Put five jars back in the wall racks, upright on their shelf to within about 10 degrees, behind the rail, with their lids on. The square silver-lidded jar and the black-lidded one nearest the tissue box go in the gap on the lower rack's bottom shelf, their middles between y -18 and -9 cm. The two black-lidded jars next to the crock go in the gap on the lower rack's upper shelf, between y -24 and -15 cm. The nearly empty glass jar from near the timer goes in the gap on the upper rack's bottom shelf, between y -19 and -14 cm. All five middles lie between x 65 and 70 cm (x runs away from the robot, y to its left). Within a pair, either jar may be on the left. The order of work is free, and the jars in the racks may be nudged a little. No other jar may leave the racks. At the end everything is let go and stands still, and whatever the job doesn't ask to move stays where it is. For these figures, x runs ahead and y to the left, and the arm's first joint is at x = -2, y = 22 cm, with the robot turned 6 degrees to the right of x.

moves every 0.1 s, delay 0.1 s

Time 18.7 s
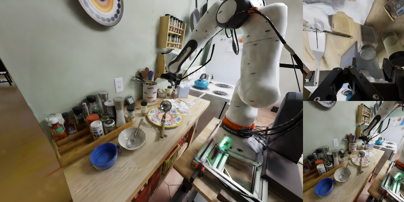C527 R563582493534589530433501574056e590462385

R505530512
R504524509
R501516507
R499511505
R497507504
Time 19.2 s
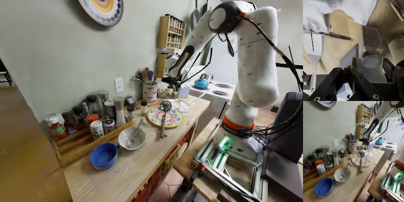C527 R566590496535589529433502574056e586465389

R497506504
R497506504
R497506504
R499506503
R500505502
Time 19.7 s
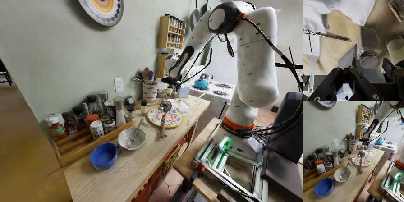C527 R565591496534589531432500574056e586466389

R501503501
hold
hold
hold
hold
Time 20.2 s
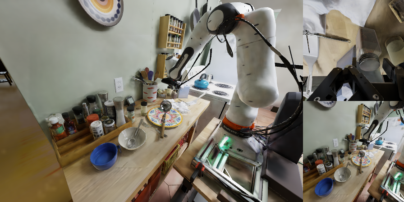C527 R566592497533589531432500573056e585466390

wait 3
R499499499500500500460
R499499499500500500460
R499499499500500500460
R499499499500500500460
R500499499500500500461
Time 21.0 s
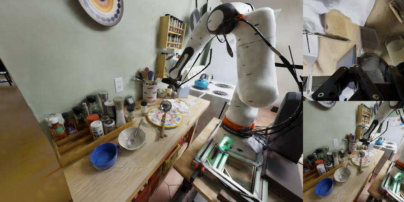C527 R566592497533589531432500573039e585466390

R500499499500500500461
R500499499500500500461
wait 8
R502489494500498501490
R505478488499496502490
R503471491500485502490
R501467496500475501490
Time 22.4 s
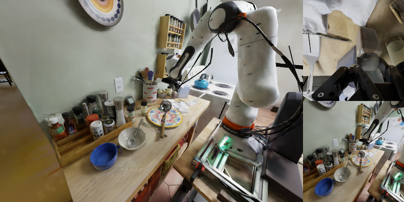C527 R565590495532590531430500571039e587465388

R500468502502466500490
R499472505502463499490
R499475506502461499490
R498476506502461499490
R498475506502461499490
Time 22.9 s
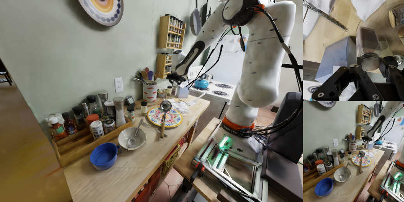C527 R564580496515590541407499537039e597459383

R498475504502461499490
R496474503502461499490
R495475503502463499490
R496480503502472499490
R495481505502474499490
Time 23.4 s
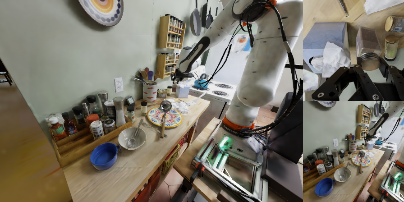C527 R563572498495589545401500490039e604457379

R495485505501480500490
R494483508501477500490
R495485508501481500490
R495481511502476499490
R495478514501471499490
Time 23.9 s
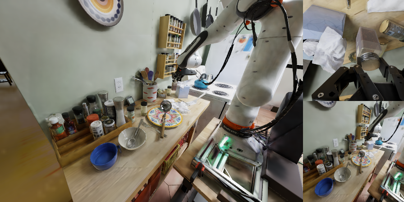C527 R562568498482589542407499463039e606456378

R495477515500465499490
R495476516500462499490
R494467515499460498490
R493459514498460498490
R493447514506471505490
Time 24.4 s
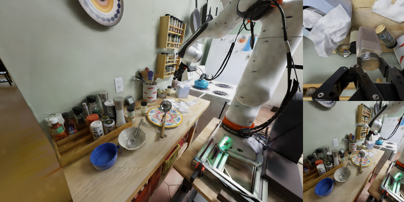C527 R562561500467590530433500426039e608456377

R494437515514482513490
R494439515520490520490
R494443515523493524490
R496449519525496525490
R496454522526498525490
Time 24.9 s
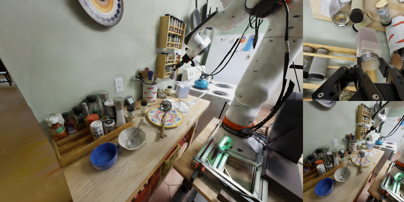C527 R558541506442573537450504414039e613454374

R496456523524499523490
R494456523522500520490
R495462518515499513490
R496467514510499507490
R496475511506498503490
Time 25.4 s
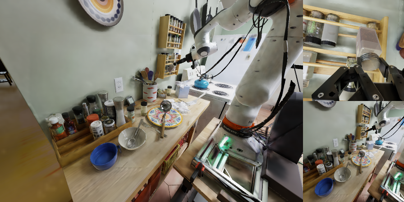C527 R558528512427544552447512416039e615454372

R495481509504498502490
R495486507502498502490
R496489507
R496490507
R496490507
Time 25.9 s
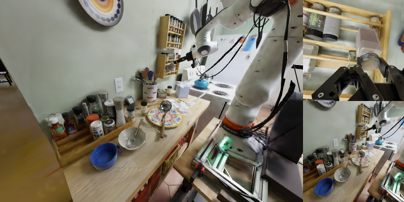C527 R558524513426541553448513416039e616454372

R497492507
R498496505
R499501504
R500504503
R500504503
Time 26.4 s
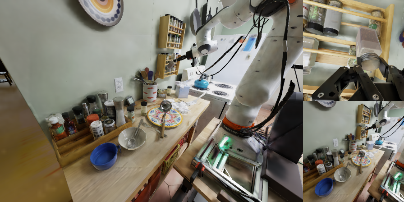C527 R557521514424539553448514415039e616454372

R500503502
hold
hold
hold
hold
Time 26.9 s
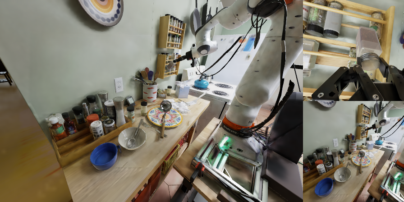C527 R557522515425540552449514415039e615454373

hold
R494505510500501500490
R487511520501500499490
R483515522501500499490
R481519520501499499490
R482520515
R484518511
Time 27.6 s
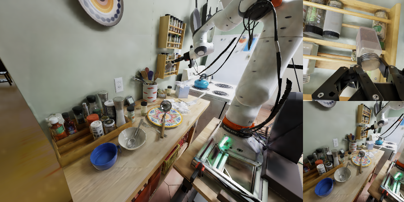C527 R553525520424539553448513416039e610456378

R486517510501500498490
R487517510500500497490
R488518510498500494490
R490519510496500491490
R491519510495501491490
